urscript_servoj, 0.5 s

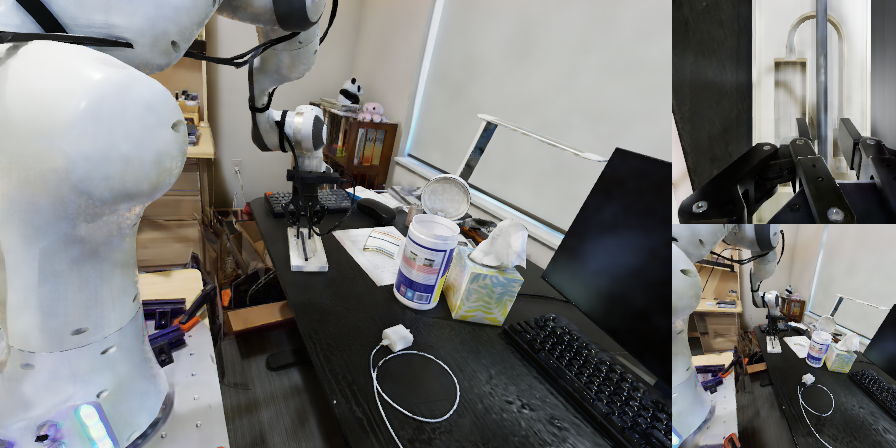R joints 42 46 7 -95 -17 123 -14, 415 421 35, -8 -33 -94, -97 26 0, 27. Camera 93 -337 472, 44 79 -43, 89 -43 13
servoj([0.7402, 0.8009, 0.1201, -1.6595, -0.3035, 2.1435, -0.2431])
rq_move(176)

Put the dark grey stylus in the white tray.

servoj([0.5632, 0.4366, 0.2026, -2.1415, -0.1823, 2.5733, -0.3840])
rq_move(174)
